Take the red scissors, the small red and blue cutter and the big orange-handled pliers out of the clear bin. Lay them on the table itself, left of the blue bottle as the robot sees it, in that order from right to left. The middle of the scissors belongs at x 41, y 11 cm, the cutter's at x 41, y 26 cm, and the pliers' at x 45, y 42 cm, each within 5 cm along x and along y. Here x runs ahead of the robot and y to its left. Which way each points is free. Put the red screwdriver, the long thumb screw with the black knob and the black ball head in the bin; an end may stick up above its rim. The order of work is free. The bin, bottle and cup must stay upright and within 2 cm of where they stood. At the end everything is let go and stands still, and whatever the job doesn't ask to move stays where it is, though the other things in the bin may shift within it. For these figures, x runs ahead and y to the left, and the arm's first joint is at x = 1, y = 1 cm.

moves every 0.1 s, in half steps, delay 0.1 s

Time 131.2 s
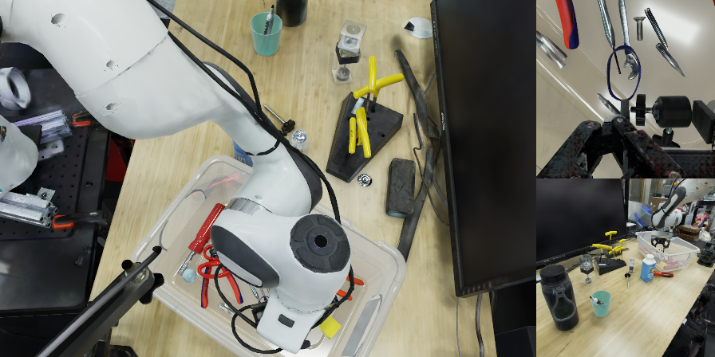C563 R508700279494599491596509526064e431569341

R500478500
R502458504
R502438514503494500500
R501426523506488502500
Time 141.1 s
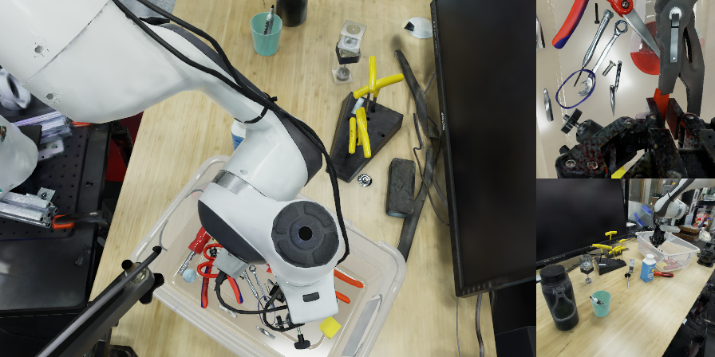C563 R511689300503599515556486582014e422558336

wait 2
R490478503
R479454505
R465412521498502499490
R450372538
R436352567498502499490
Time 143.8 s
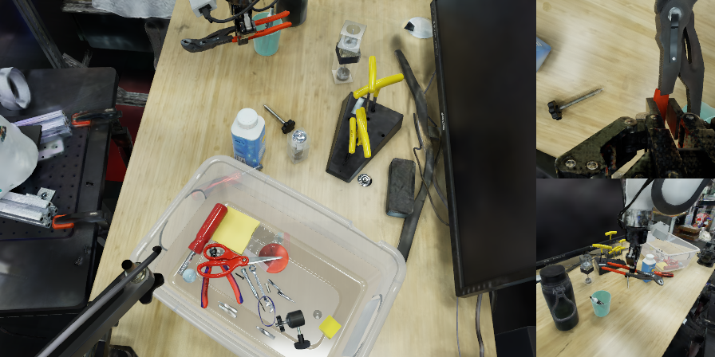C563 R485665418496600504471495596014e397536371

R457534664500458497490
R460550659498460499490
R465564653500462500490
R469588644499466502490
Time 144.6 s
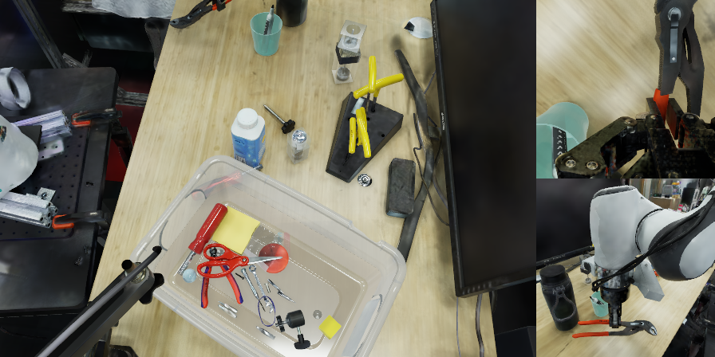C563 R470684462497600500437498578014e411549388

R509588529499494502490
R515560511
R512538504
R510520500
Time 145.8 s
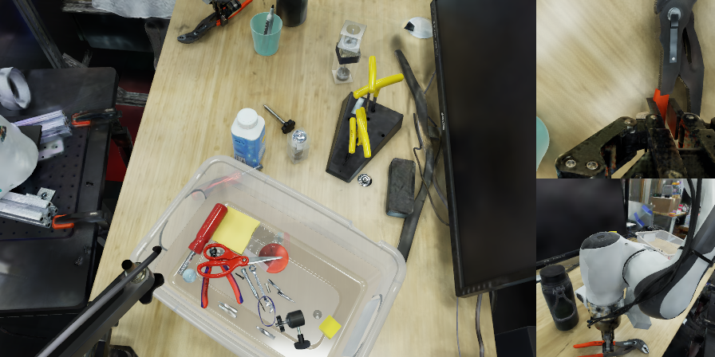C563 R471701468495600499434498575014e419561395

hold
hold
R498498499500500500514
R497498500502500501514
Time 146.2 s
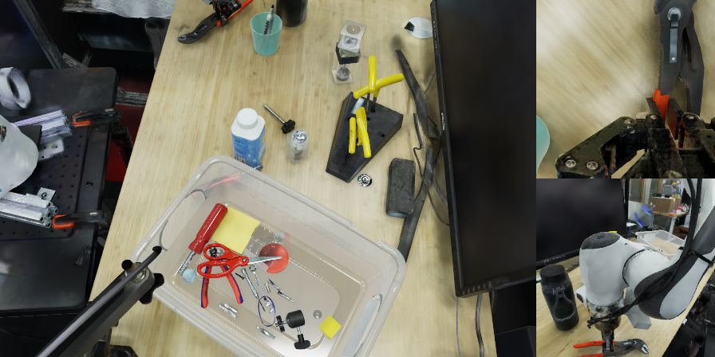C563 R471701468496600499434498575014e419561395

R497498500502500501514
R496498499502500501506
R496480499
R497460498
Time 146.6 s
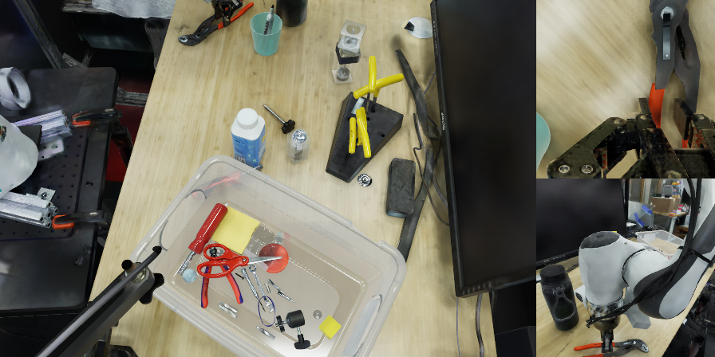C563 R471700468496600499434498575028e419560395

R493452485502502501500
R488452472503504502500
R481466431506510502500
R474480399509514501500
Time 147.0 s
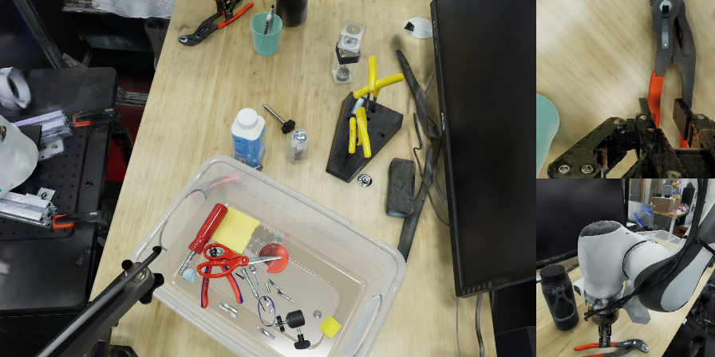C563 R473695468498600501436498576028e417557393

R477492359512522497500
R475496331515526496500
R474498312515528493500
R472498304513528492500
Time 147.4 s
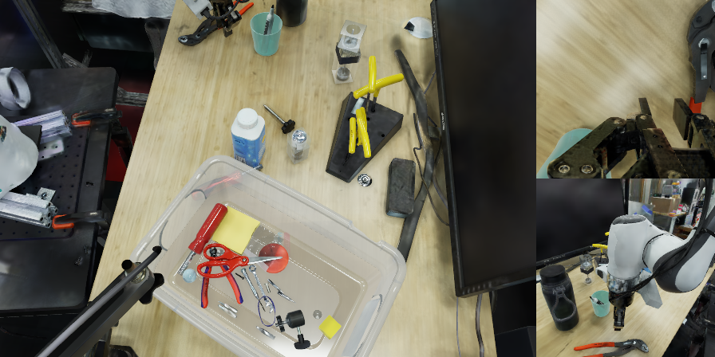C563 R474695450501600507445495584028e414551385

R470496304510528490500
R467496308508528489500
R467494312505528486500
R465494314503530485500
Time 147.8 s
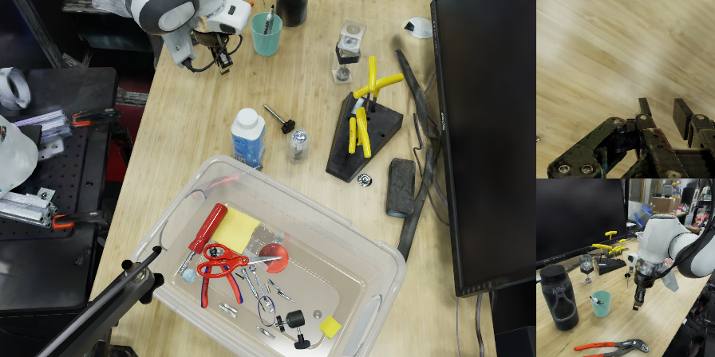C563 R473696422508599512460492591028e411544373

R463492314502530484500
R459490316501530486500
R456486317498528486500
R453480317495528489500
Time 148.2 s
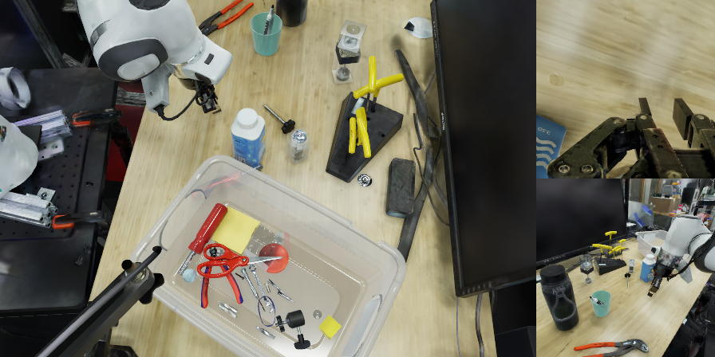C563 R469697394517598511477493597028e407541365

R448474321493526490500
R445468324493524490500
R444462335491520489500
R443458344491518489500
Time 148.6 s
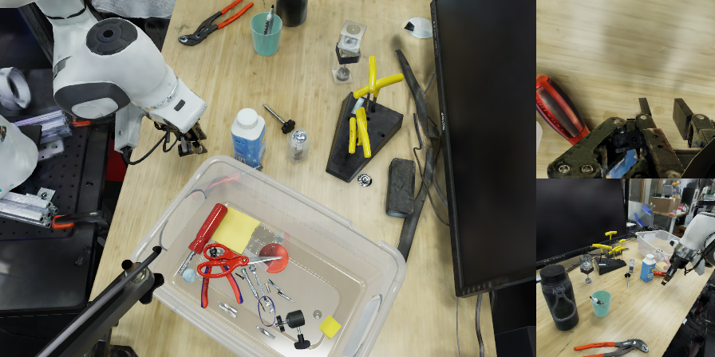C563 R464695367524597505493496600028e402538358

R448450375489510487500
R452446403489504487500
R465456442491498491500
R476468472494496495500
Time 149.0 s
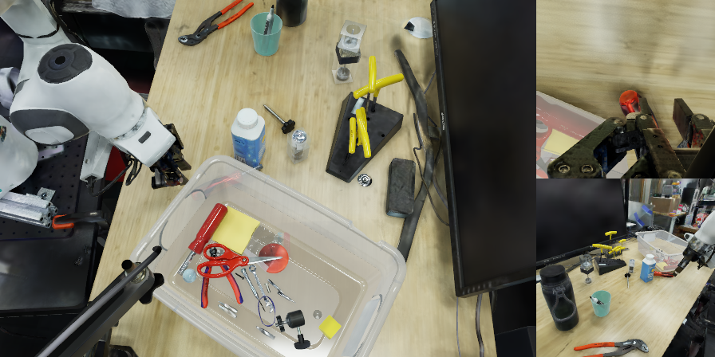C563 R457690348530595499502500600028e395534353

R487480488497494498500
R490488493497494500500
R493492492497494500500
R493496492
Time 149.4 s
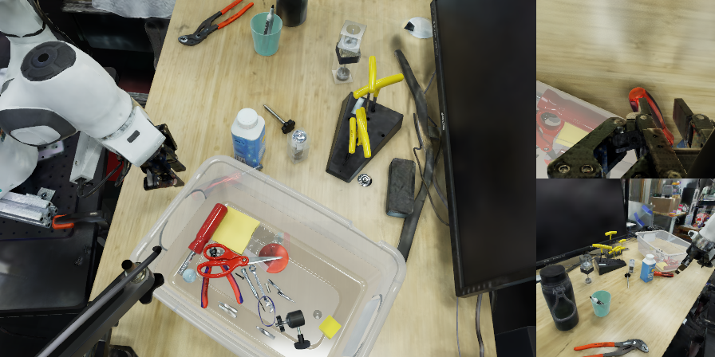C563 R456687346532595499502501600028e391533353

R492496494
R494496495
R495498496
hold
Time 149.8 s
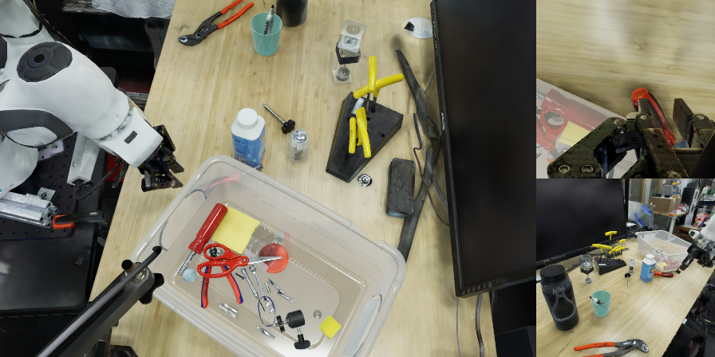C563 R455687345532595498501502600028e390532353

hold
hold
hold
hold
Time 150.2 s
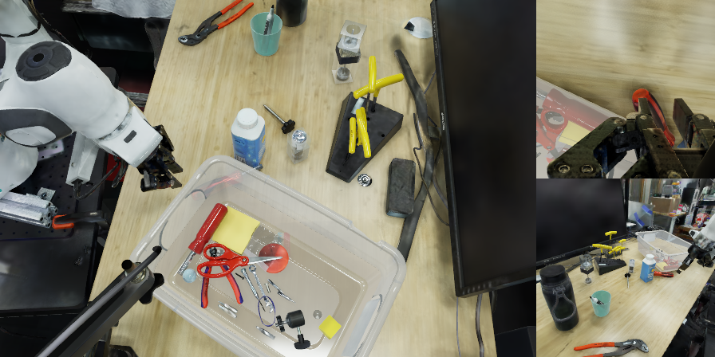C563 R455687345531595498500502600028e389532353

hold
hold
R511522498500500500540
R518546499500500500540
R530566500500500500540
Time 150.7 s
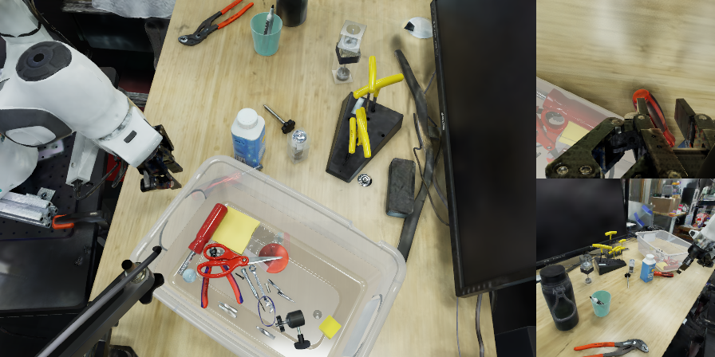C563 R455687345531595498500503600036e390532353

R542580506501498498531
R548582505501500498522
R550578502501500498513
R545564496
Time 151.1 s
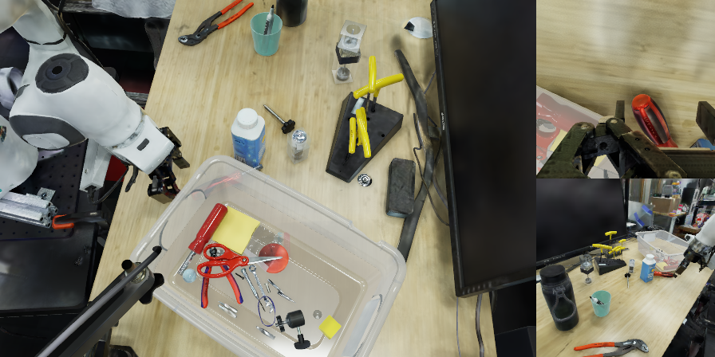C563 R458694346531595498499502600070e400537351

R539550494
R532536494
R526528494
R518522496
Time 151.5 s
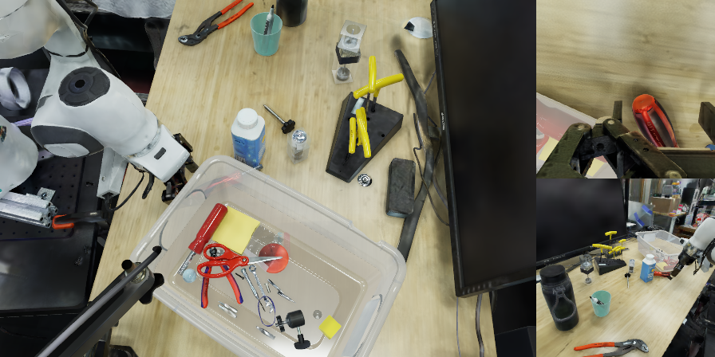C563 R463699345530595499499501600072e408542349

R512518497
R508518496
R506516495
R506516495
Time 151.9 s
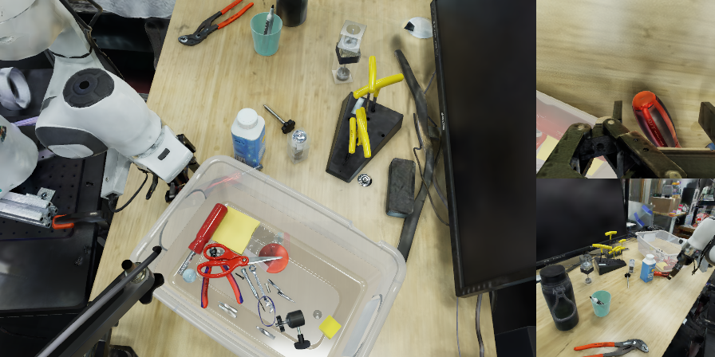C563 R464699345531595499499501600072e409542349

R507516498
R504512501
R503508500
hold
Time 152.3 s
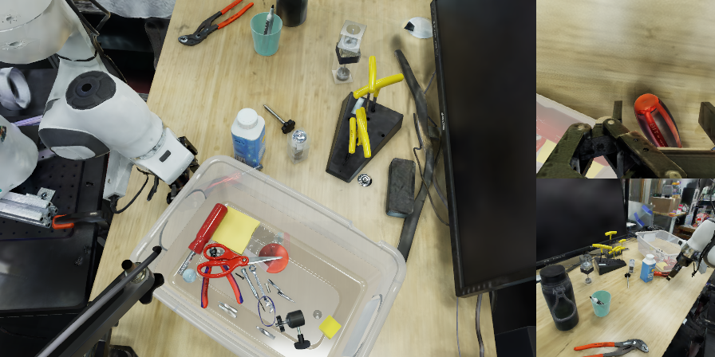C563 R465701345531595498499502600072e411544349

hold
R498496499
R500496500
R499496502
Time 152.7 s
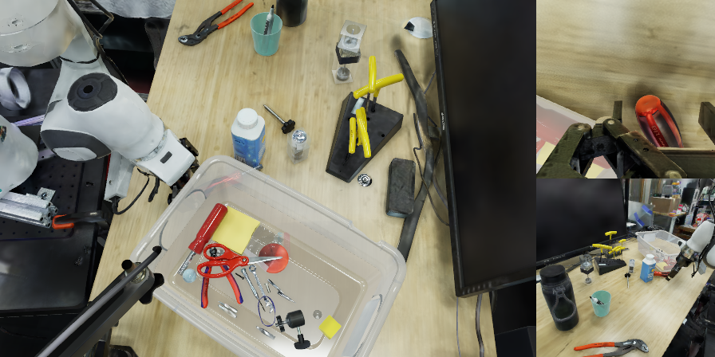C563 R465702345531595498499502600072e412545349

R499496502
R497496500
R497496500
R497496500
R497496500
R497496500
R497496500
R497496500
R497496500
R497496500
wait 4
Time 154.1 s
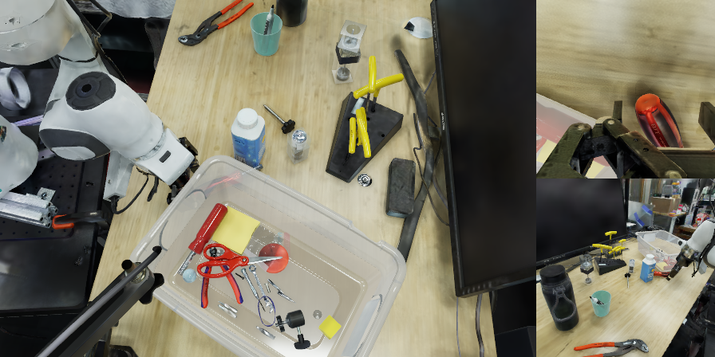C563 R465701345532595498499502600072e412544350

hold
hold
R503502500500500500460
R503502500500500500460
R503502500500500500460
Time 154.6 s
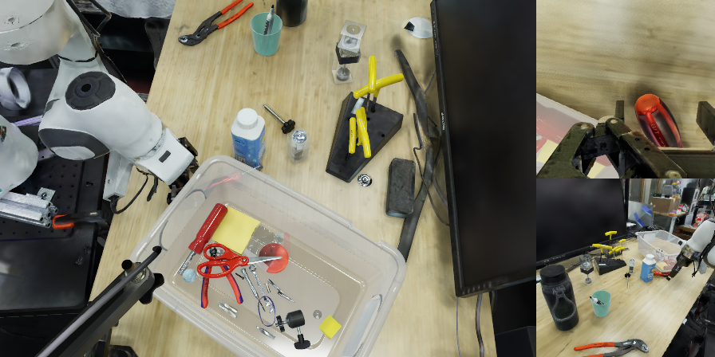C563 R465701345532595498499502600063e412544350

R503502500500500500460
R503502500500500500460
R503502500500500500462
R503502500500500500469
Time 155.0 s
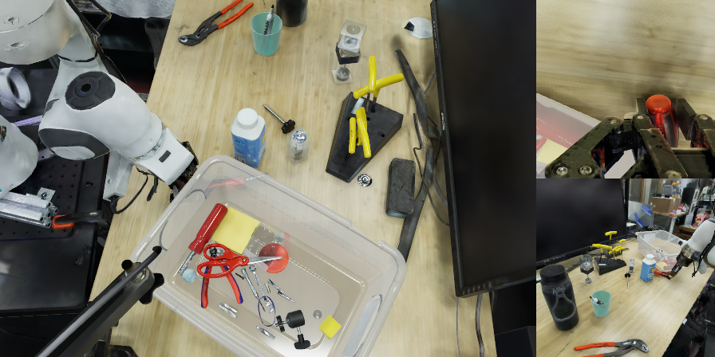C563 R465701345532595498499502600032e412544350

R503502500500500500469
R491494499500500500469
R478486499
R470474500
R462462502
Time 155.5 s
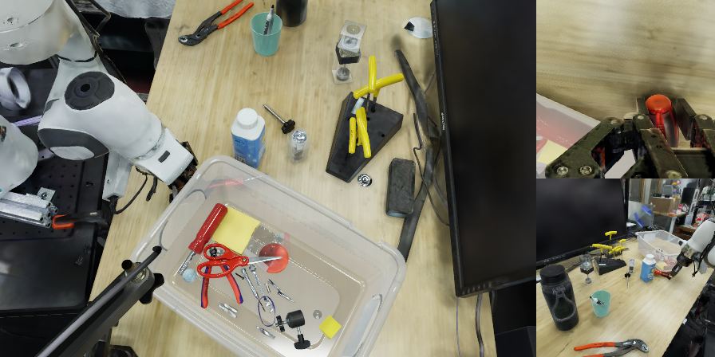C563 R464701345531595498499502600032e411544350

R459444502
R460430503
R468440504
R478454503
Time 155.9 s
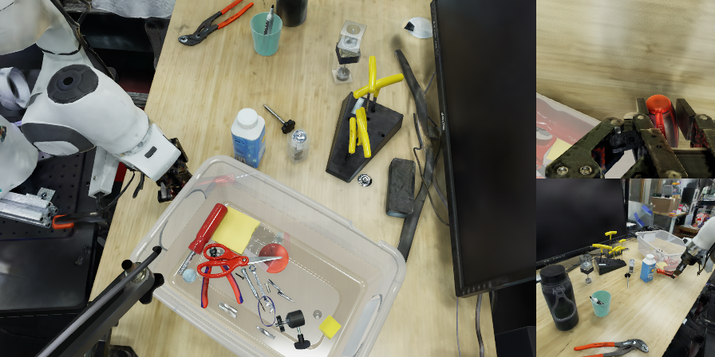C563 R459696344531595498499503600032e405540350

R486470505
R491482509
R496490509
R498492506
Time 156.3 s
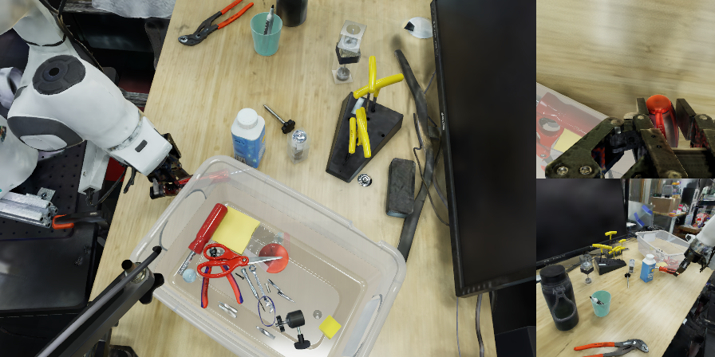C563 R457692344532595498498503600032e399536351

R499494504
R502496501
hold
hold
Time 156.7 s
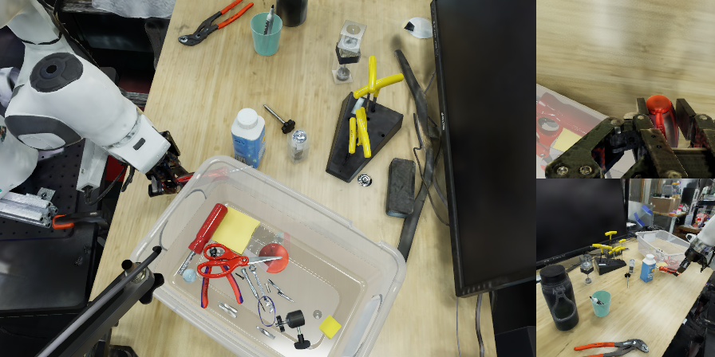C563 R457692345532595498499502600032e398536351

hold
hold
R490496497502496507490
R479490495502494514490
R470482480495484516490
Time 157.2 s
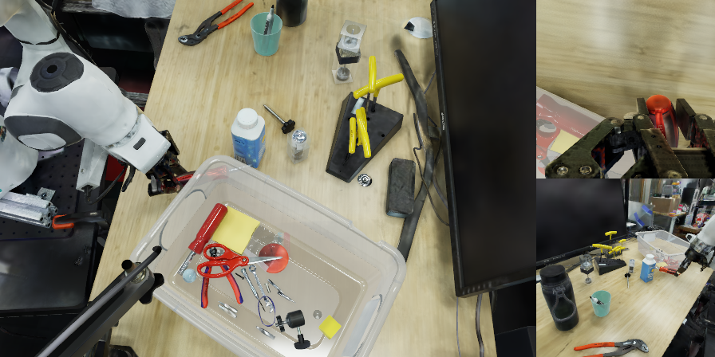C563 R456692346530596500498501600032e396535351

R466474465487474515490
R472470467482472511490
R481468476480472507490
R487470488481474506490
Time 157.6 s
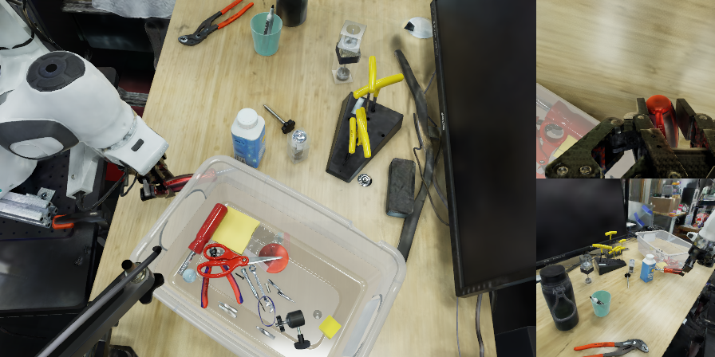C563 R450689342521598498487505599032e388532351

R489472495485474504490
R489468495484468505490
R487466491484462508490
R495458494493456512490
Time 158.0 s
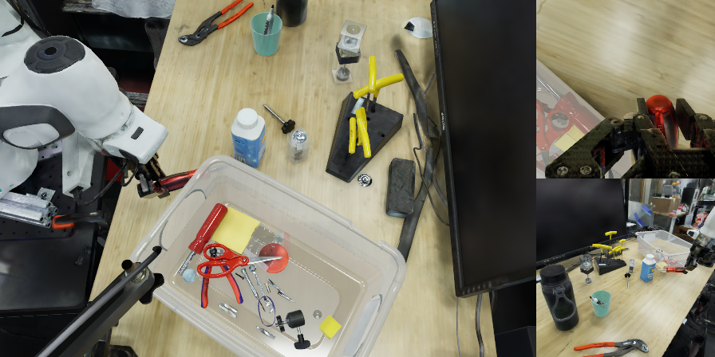C563 R448686340518598492474512596032e381530355

R502452501504454518490
R518430516519454509490
R533412526530454500490
R549398521533470485490
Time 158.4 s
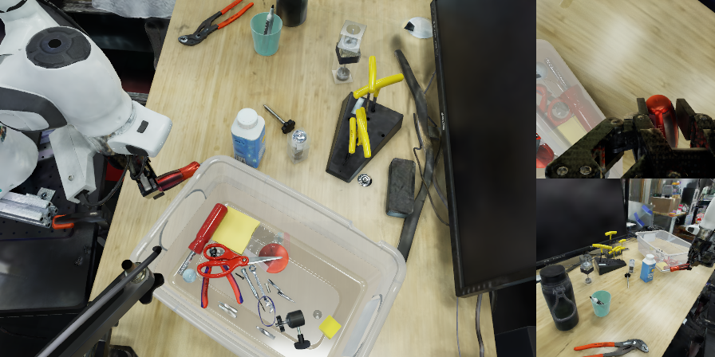C563 R447679338510599495455509589032e369528356

R556392511533484475490
R561404490526502474490
R566418474518514479490
R581444443507532488490
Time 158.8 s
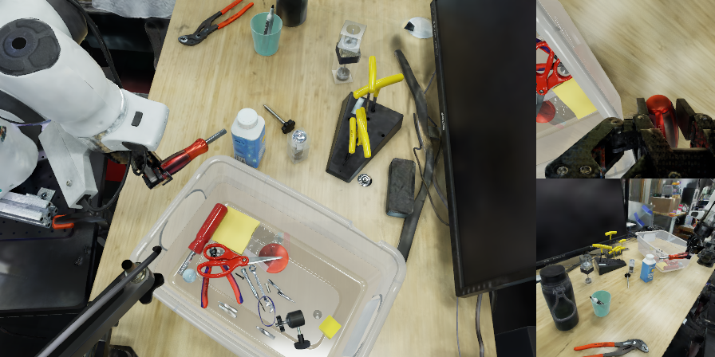C563 R454665338519598509452502587032e355528351

R597464418499544494490
R614492385496562502490
R626516362492572507490
R633548352489572512490
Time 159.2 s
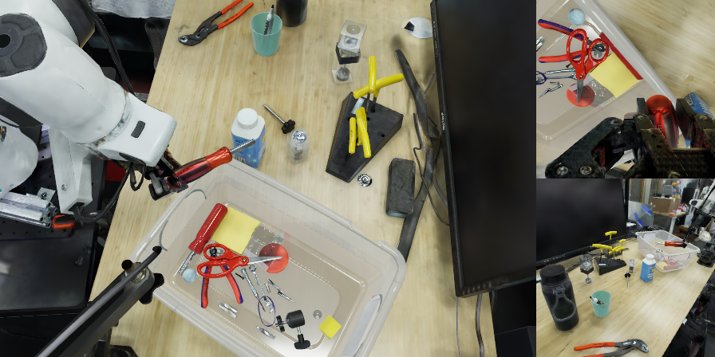C563 R464657328527596506473501596032e357529351

R640570352485566514490
R647596360485552514490
R654614367488538513490
R654632377495522511490
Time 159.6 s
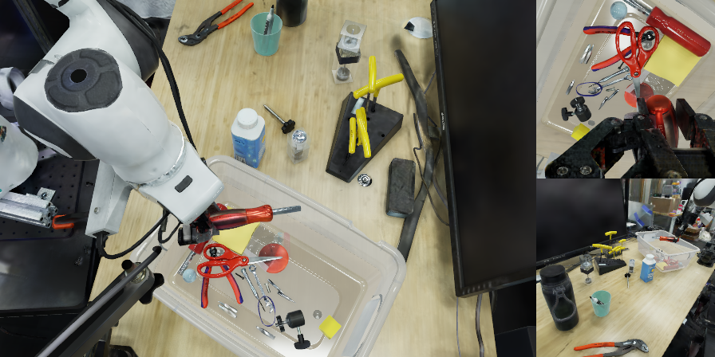C563 R480661309521598496505503600032e381530352

R650646387499512509490
R626654409501502508490
R605656428502498507490
R576638454500496503490
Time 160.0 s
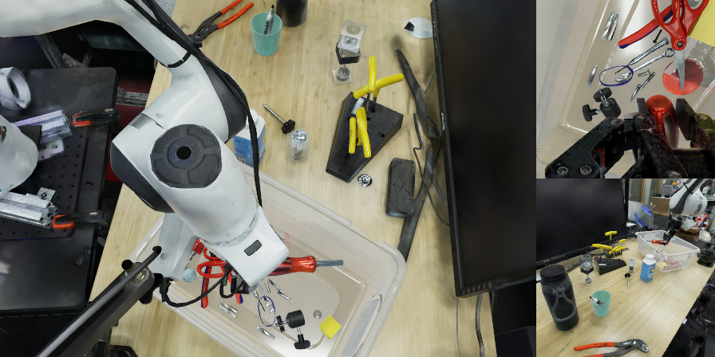C563 R497677296517598494514503599032e408542350

R556620471
R540592482498494499490
R533570485497494498490
R526554484495494496490
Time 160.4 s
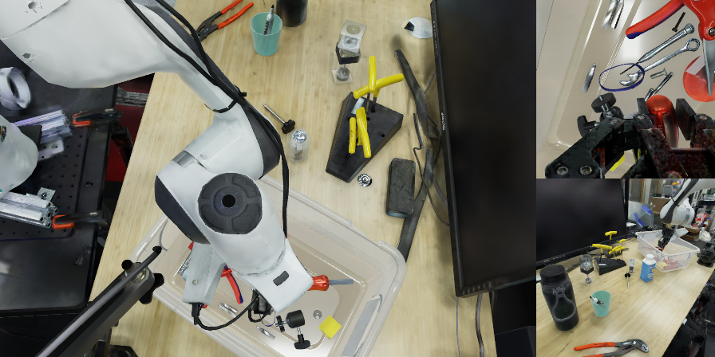C563 R502690293514599496514501599032e420552346

R521546485495494496490
R518540486495496496490
R515536486495496496490
R514534488495496496490
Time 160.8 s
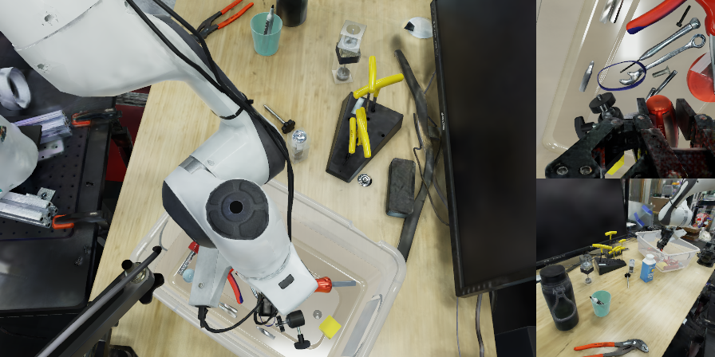C563 R504693292514599497514501599032e422554345

R513534489495496496490
R511534488495496496490
R510532490496496499490
R506526492
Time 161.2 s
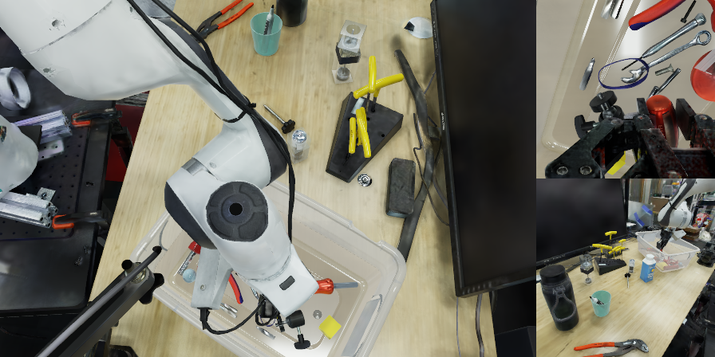C563 R505695292516599496513502599032e423555345

R506514495
R504502498
R502494501
R498494503
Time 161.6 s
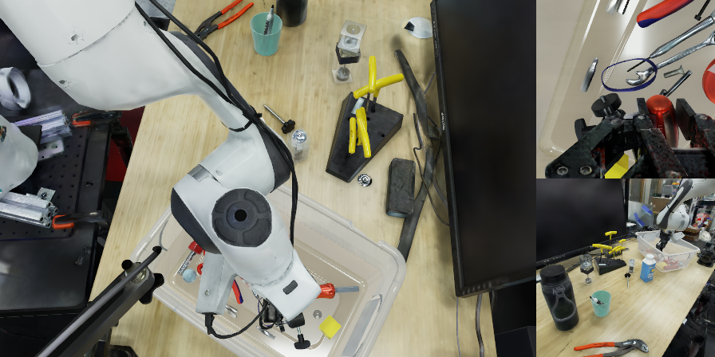C563 R506698290516599495512503599032e425558345

R496494505
R495494504
R495494504
R495494504
R495494504
R495494504
R495496504
R493496502
R493496502
R493498502
R493498502
R496500502
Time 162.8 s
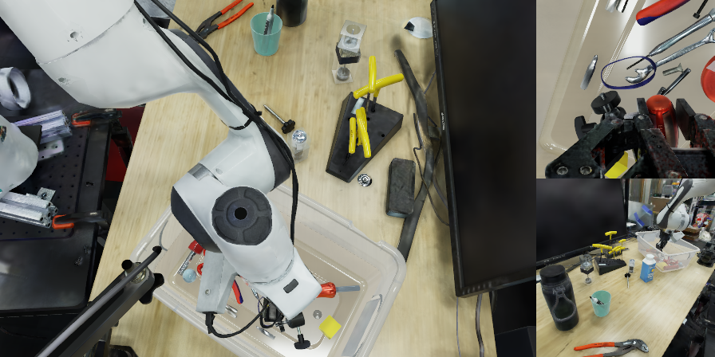C563 R506697291516599494512504599032e425558345

hold
hold
hold
hold
R500500500500500500514
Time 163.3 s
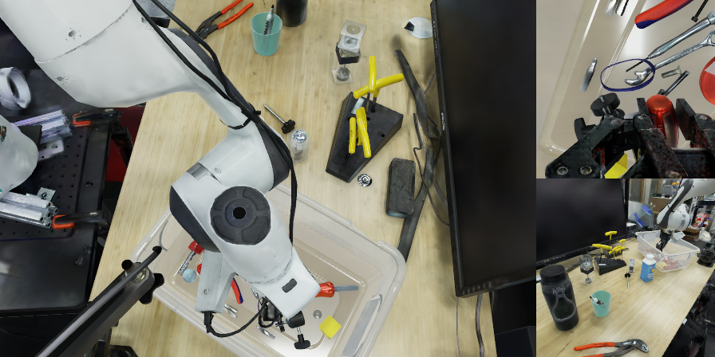C563 R505697291516599495512503599032e425557345

R501498498500500500514
R501498498500500500514
R500498500500500500507
R496478502
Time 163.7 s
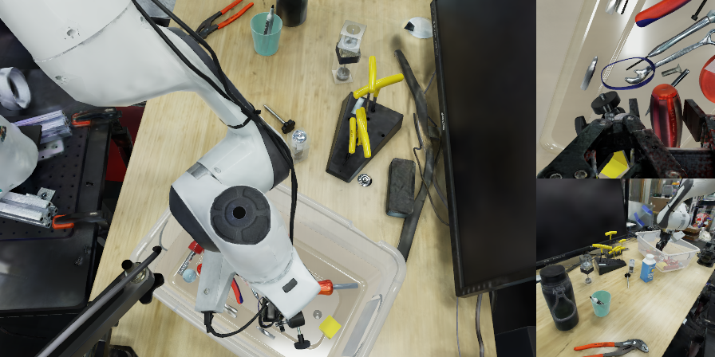C563 R506696291516599495512503599046e424557345

R490456503
R477438515500496503500
R463430527500494507500
R431446556503484517500
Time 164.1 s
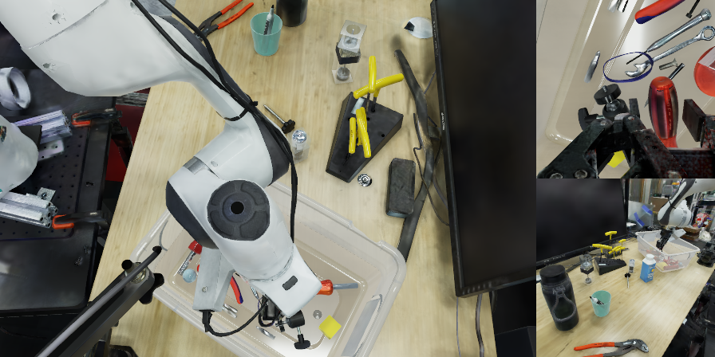C563 R505691291516599495511503599045e422554347

R408466582505478524500
R401482588504476525500
R406488585502476524500
R434492556501484516500
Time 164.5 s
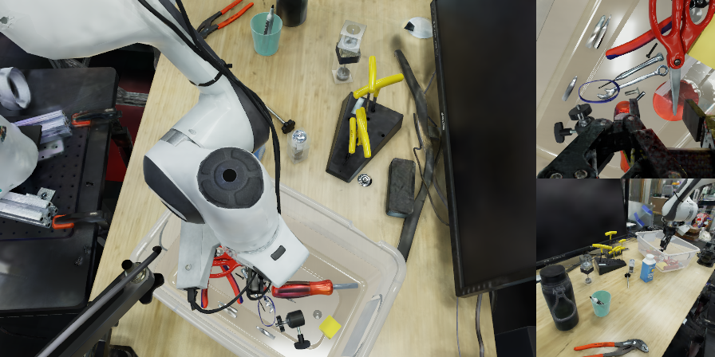C563 R494686302505600500500500600045e414546351

R463492527499492509500
R482494504
R493496492
R497498490
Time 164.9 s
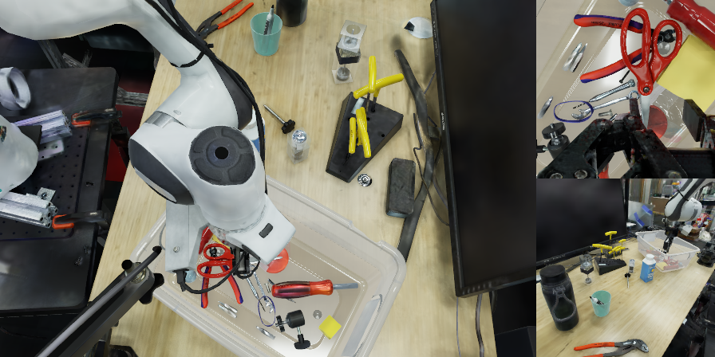C563 R488685308500600501495499600045e411543353

R500498493
R502498494
R502498497
R504498498
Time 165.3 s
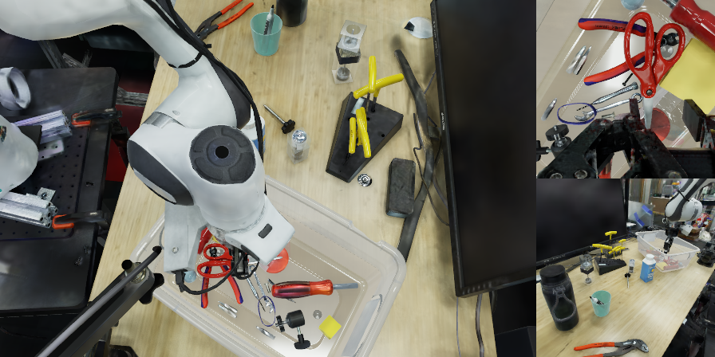C563 R487685308499600500495500600045e410543353

R504498498
R504500498
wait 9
R501528498501500498495
R501554498501502498495
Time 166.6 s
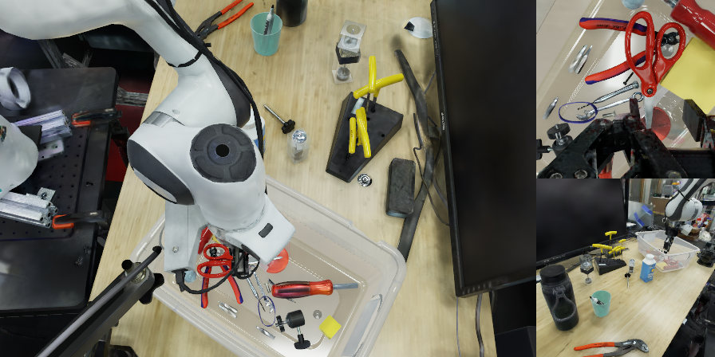C563 R487684307500600500495500600045e411543353

R500576497
R498590499
R501580498
R504566498
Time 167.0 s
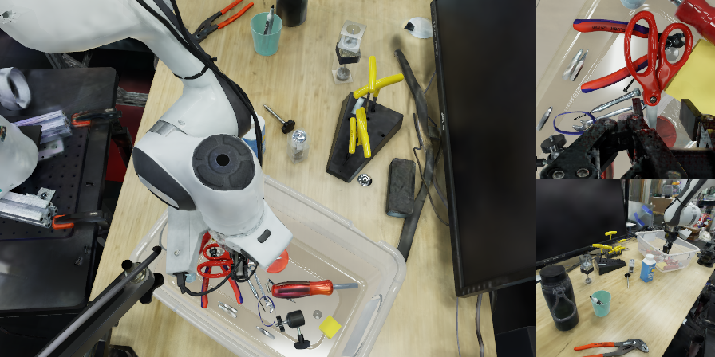C563 R487692307500600499496501600040e414546352

R507544498
R510532497
R510520497
R508516499
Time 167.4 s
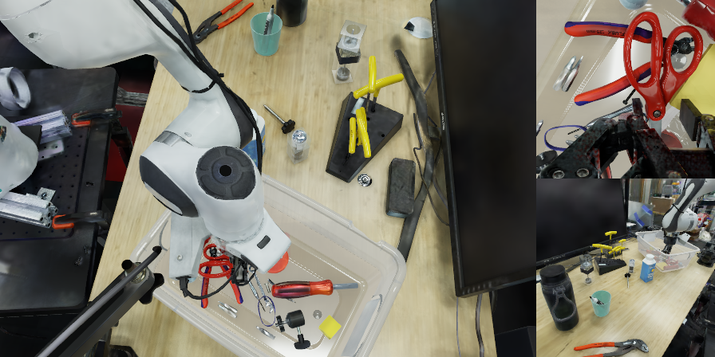C563 R486698307499600498497502600040e418549351

R507514500
R506514499
R506514499
R506514499
R504512498
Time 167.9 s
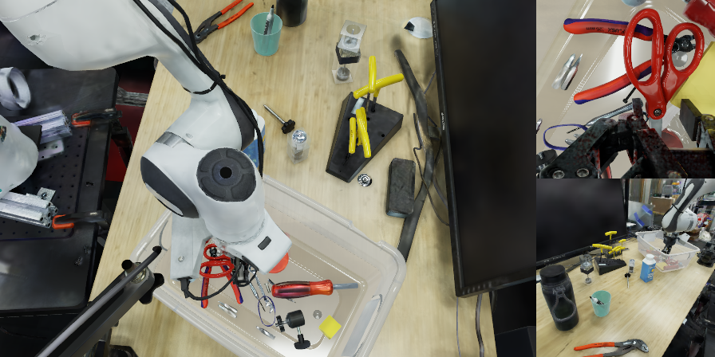C563 R487698307500600499496501600040e418550351

R503510500
R503506500
hold
hold
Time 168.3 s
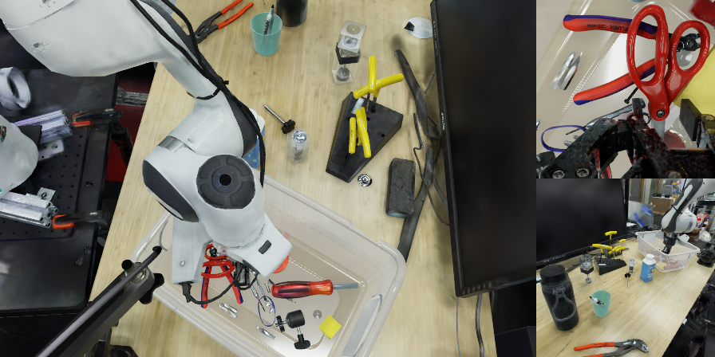C563 R487700307500600500496500600040e419551350

hold
hold
hold
R499500502500500500460
R500500500500500500460
